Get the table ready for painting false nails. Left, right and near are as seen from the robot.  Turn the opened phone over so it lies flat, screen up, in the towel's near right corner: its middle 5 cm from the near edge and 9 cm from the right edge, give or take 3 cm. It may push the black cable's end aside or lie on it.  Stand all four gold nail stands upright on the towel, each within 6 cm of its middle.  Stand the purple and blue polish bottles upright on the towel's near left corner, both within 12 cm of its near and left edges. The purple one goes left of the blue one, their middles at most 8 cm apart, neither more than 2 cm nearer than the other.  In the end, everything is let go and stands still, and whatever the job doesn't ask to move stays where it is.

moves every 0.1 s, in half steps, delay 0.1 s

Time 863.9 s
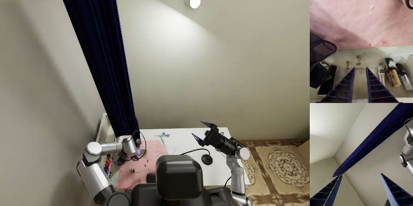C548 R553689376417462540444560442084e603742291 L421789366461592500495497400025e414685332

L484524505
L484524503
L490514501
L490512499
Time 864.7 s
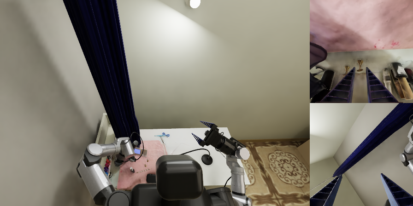C548 R553689376417462540444560442084e603742291 L417795367461592500495498400025e413688331

L492508499
L494506500
L496504502
L496504500
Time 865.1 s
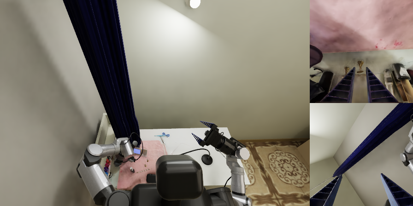C548 R553689376417462540444560442084e603742291 L415796367461592500495498400025e413689331

hold
L500502500502498500494
L500500500502498500494
L500500498500500500488
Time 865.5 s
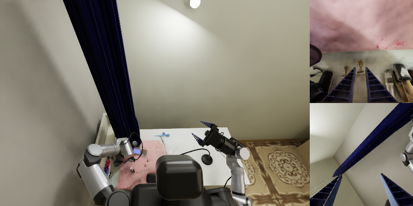C548 R553689376417462540444560442084e603742291 L415796367460592501496499400020e413689331

L500500500500500500489
L500500500500500500491
L500500500500500500493
L500500500500500500493
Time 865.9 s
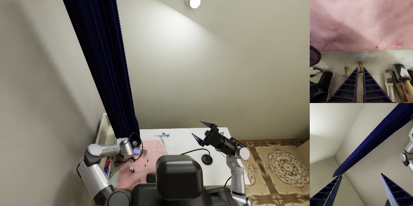C548 R553689376417462540444560442084e603742291 L415797367460592501495499400011e413689331

L500500500500500500494
L500500500500500500495
L500500500500500500495
L504494500500500500504
L508488499
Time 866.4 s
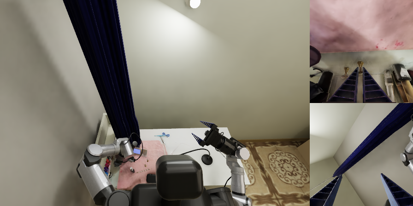C548 R553689376417462540444560442084e603742291 L416796367460592501495499400011e413689331

L512482495
L513480493
L513478491
L511476491502500500500
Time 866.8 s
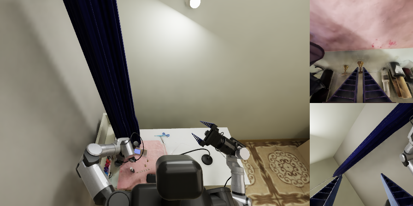C548 R553689376417462540444560442084e603742291 L418793365460592501495499400011e413687331

L506486494
L502494500
hold
hold
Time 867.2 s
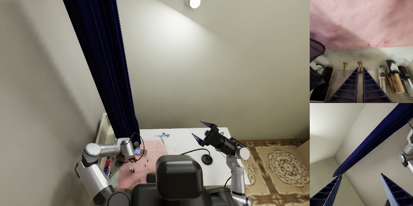C548 R553689376417462540444560442084e603742291 L419791364460592501495499400011e414686332

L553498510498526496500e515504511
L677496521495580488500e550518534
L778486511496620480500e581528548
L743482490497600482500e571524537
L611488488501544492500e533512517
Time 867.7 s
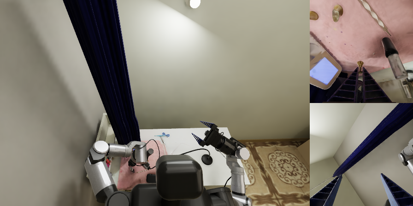C548 R553689376417462540444560442084e603742291 L461789366477595520436501423007e422689337

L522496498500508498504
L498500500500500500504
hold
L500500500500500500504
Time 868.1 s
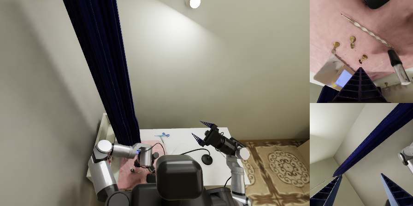C548 R553689376417462540444560442084e603742291 L463789366479595521433502426000e425690338

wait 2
L498504500498504500514
L496506502496510498507
L492512503492516495509
L488516503490520493505
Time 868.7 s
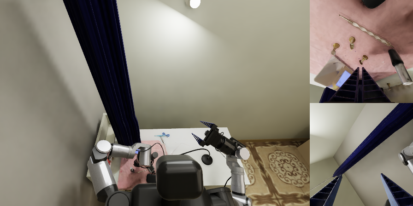C548 R553689376417462540444560442084e603742291 L463790367482596520427501431008e423690337

L490514503494514496505
L492512501494512498509
L494514502494516496508
L490514503494514496505
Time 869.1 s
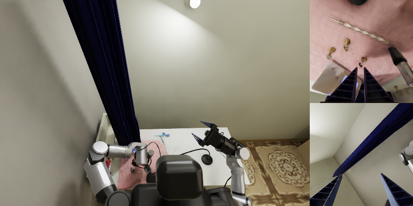C548 R553689376417462540444560442084e603742291 L462793367488598517420500441020e420689336

L492514501496508498500e504484502
L496512502e514480507
L498508504500502500500
L500506502
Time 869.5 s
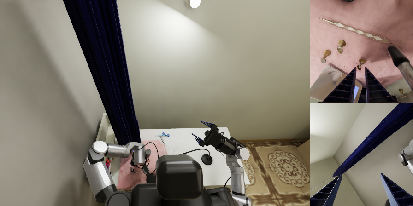C548 R553689376417462540444560442084e603742291 L460795367490598516417500444020e420688335

L500506500
L500508500
L500510500e516488507
L500508500e517484509
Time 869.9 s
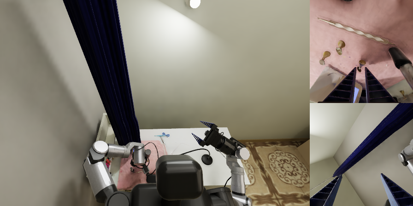C548 R553689376417462540444560442084e603742291 L461797367490598515417501444020e420687336

L498502502
L500504502
L500506502
L500504502
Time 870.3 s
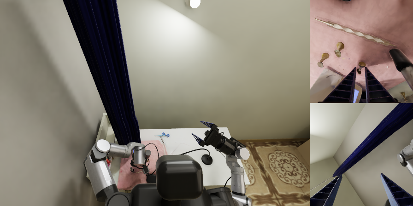C548 R553689376417462540444560442084e603742291 L461797367490598516417500444020e422686337

L500504500e512490505
Le514488507
hold
hold
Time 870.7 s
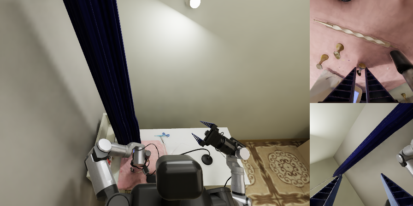C548 R553689376417462540444560442084e603742291 L460798367490598516417500444020e423685337

L500500502500500500495
L498500500498500500495
L500500500498500500492
L500500502500500500493
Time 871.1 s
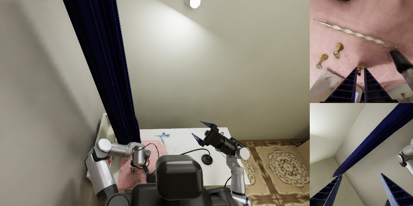C548 R553689376417462540444560442084e603742291 L460798367490598515417500444014e424685337

L500500500500502500494
L500500500500502500495
L500500500500500500495
L500500500500500500495
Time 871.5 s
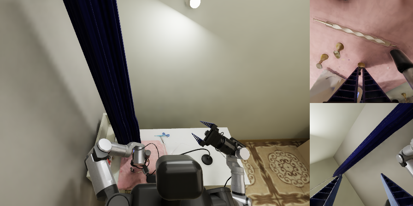C548 R553689376417462540444560442084e603742291 L460798367490598515417500444010e424685337

L500500500500500500506
L500496500
L500492500
L500490500
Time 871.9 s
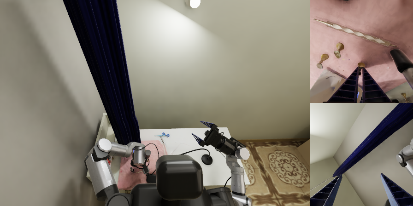C548 R553689376417462540444560442084e603742291 L461798367490598515417500444010e424684337

L500490500
L500492500
L500496500e508490503
Le508492503
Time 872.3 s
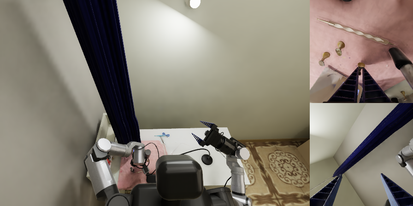C548 R553689376417462540444560442084e603742291 L460796367490598515417500444010e423683337

hold
hold
hold
L502500500500494500500
L504500502500488500500
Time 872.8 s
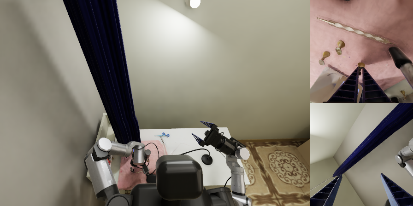C548 R553689376417462540444560442084e603742291 L460796367490598515418500443010e424682338

L506500504500476498500
L508500507498466498500
L510500507498464498500
L511500511500464496500
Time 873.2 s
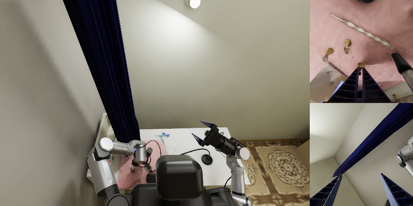C548 R553689376417462540444560442084e603742291 L462796368488599512432501427010e427684339

L509502509500462496500
L509500509498462498500
L510500507498464498500
L509500509500462496500e502524500
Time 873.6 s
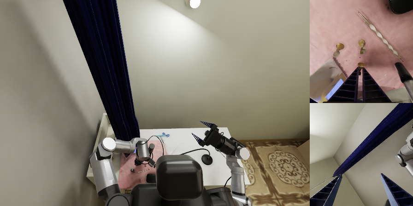C548 R553689376417462540444560442084e603742291 L464796369488599508454501411010e429686340

L510502507500462496500e498526500
L512502507498462496500
L512500507498464496500
L509500509498464498500
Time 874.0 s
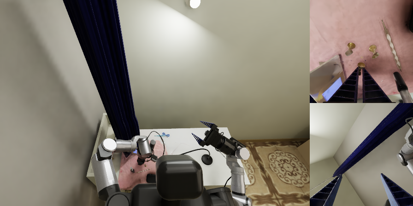C548 R553689376417462540444560442084e603742291 L467796370490599504480502402010e430689340

L510500507498464498500
L509500509500464496500
L506500506500478498500e498516498
L504502504500480500500e500518498
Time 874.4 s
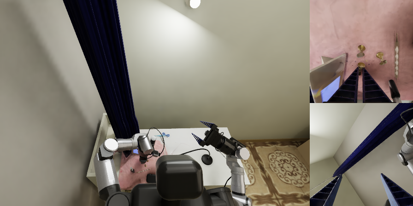C548 R553689376417462540444560442084e603742291 L468796372491600501503501400010e432691341

L508502503498476498500
L508500505498476498500
L506502504500478498500
L506504504500480498500
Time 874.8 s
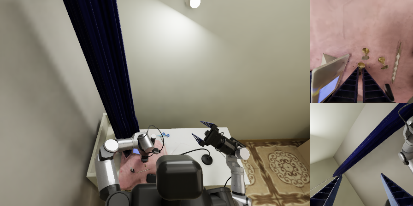C548 R553689376417462540444560442084e603742291 L470796372492600499519500402010e432693341

L504504502500482498500
L502504502500490498500
L502506502
L502506502
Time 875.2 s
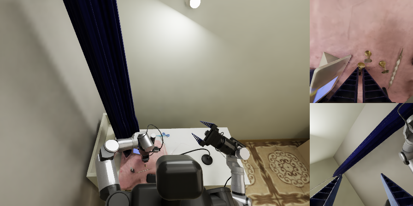C548 R553689376417462540444560442084e603742291 L470797373493600498527500404010e433694341

L502504500
L500504500
hold
Le498510498
L500500502500498500517e498510498
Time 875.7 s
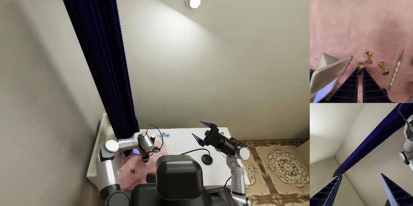C548 R553689376417462540444560442084e603742291 L470798373493600498527500404010e433695341

L500500500500498500517
L498500502500500500511
hold
hold
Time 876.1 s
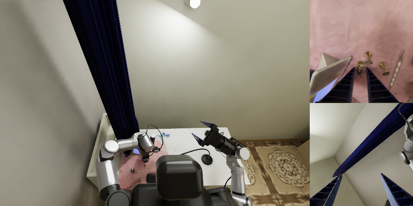C548 R553689376417462540444560442084e603742291 L470798373493600498527500404026e433696341

hold
hold
L500500500500500496500
L500500500503502488500
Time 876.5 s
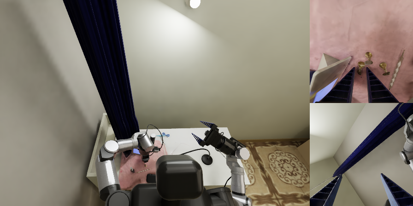C548 R553689376417462540444560442084e603742291 L470798373494600498527500404026e430696340

L500498500506506476500
L502496498506510468500
L502496496507510464500
L502498496505508464500
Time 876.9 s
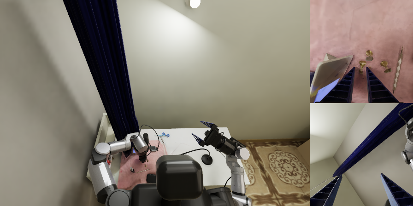C548 R553689376417462540444560442084e603742291 L471797373515599502521499402026e420696335

L500500496505508464500
L502498498507508462500
L500498498507508464500
L500500500507506466500
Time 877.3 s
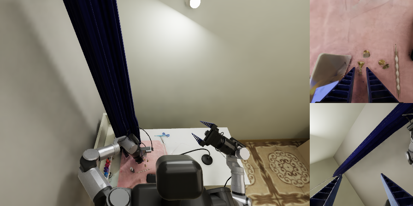C548 R553689376417462540444560442084e603742291 L471797373540592504513499401026e409698327

L498500502506504474500
L496500502503502482500
L500498502501500490500
hold
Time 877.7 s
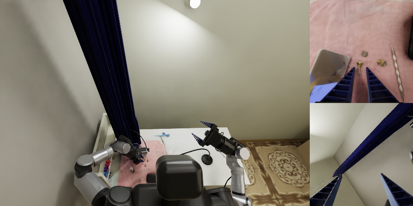C548 R553689376417462540444560442084e603742291 L471797372552585505511499401026e404702322

hold
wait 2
L498502502502502500500
L496504502
L498504502500502500494
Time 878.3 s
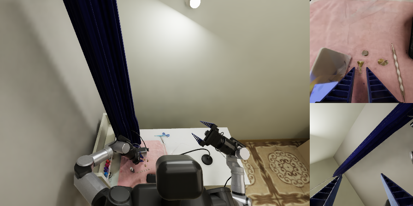C548 R553689376417462540444560442084e603742291 L470797373552585505510500400026e404702322

L500500500500502500494
L502500500500500500488
L502500500500500500488
L500500500500500500490
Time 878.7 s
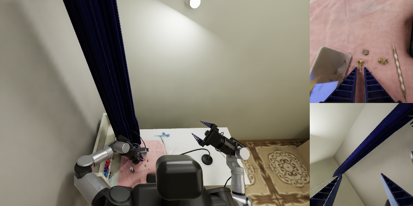C548 R553689376417462540444560442084e603742291 L470797373552585505510500400011e404703322

L500500500500500500493
L500500500500500500495
L500500500500500500495
L500500500500500500495
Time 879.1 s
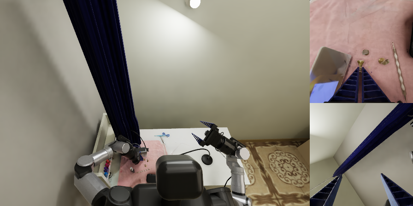C548 R553689376417462540444560442084e603742291 L470797373552585505510500400008e404702322

L500500500500500500504
L500496500500500502500
L500494500502500506500
L502490502503500510500
L504488502503500512500
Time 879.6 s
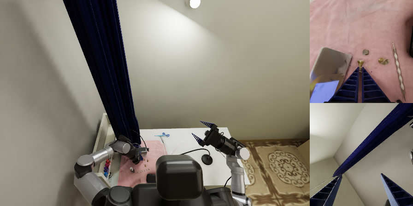C548 R553689376417462540444560442084e603742291 L470797373550587506510501401008e405701322

L506486502505502516500
L504486502505502518500
L506484500505502518500
L504484500505502518500
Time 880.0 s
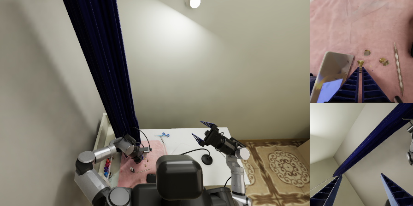C548 R553689376417462540444560442084e603742291 L470794374537592509510506401008e407696326

L504486498505502518500
L502486498505500518500
L502488496503502514500
L502488496503502512500
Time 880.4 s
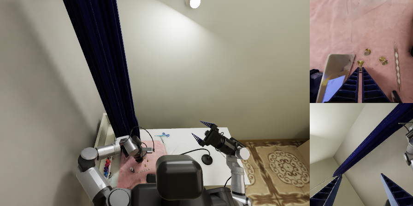C548 R553689376417462540444560442084e603742291 L471791374526596512509510401008e410692329

L498492496501500512500
L500492496501502510500
L500496498
hold
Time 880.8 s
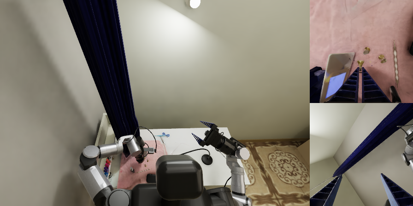C548 R553689376417462540444560442084e603742291 L470790373520597513508511401008e412691330

hold
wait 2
L496502496502508504500e502500502
L489510483507534519500e508502507
L480516470511566535500e519502513
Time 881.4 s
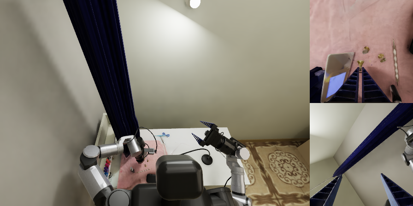C548 R553689376417462540444560442084e603742291 L469790373517598513501513401008e413690331

L480516468515588545500e527504518
L479506480516598551500e531504520
L486494493518600552500e533502521
L498482504521590546500e529500516
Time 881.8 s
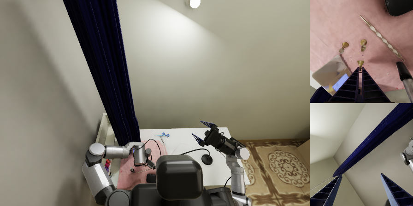C548 R553689376417462540444560442084e603742291 L465792369491597525430512429008e418691334

L506480504517570537500e525502514
L508486503510544523500e517502509
L504494500503516508500e506500502
hold
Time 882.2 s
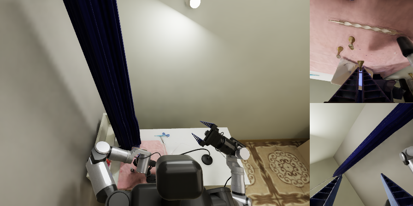C548 R553689376417462540444560442084e603742291 L465789370485592537409502458008e422691337

hold
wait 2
L500504498504502502500
L500508500508504503500
L498512494510506505500
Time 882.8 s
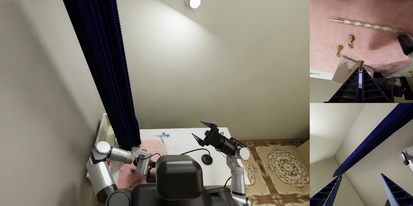C548 R553689376417462540444560442084e603742291 L466789370484590540409502459008e423693337

L497514492514506507500
L499514488516506507500
L497514484517508507500e518530503
L497512484516508507500
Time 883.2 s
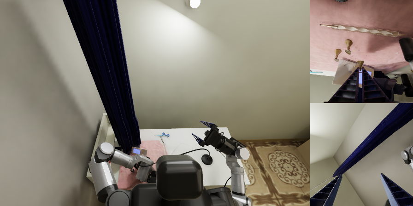C548 R553689376417462540444560442084e603742291 L465791370482584552407503463008e425697337

L497514482511506509500
L499510488512504507500
L499510488512506505500e501540490
L499508492508504505500e493538487
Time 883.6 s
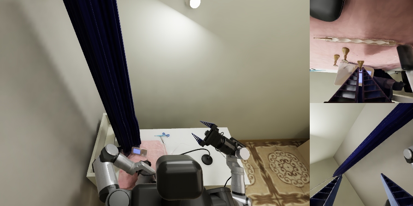C548 R553689376417462540444560442084e603742291 L465792368481577561405502468008e428703338

L499510488504502502500
L502506498506502500500
L498506496
L498504498
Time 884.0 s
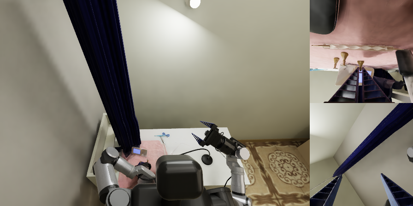C548 R553689376417462540444560442084e603742291 L465794366481575563405501469008e428708336

Le494510494
L498502500500500502518e494510494
L498500500500500502518
L498500502500500500512
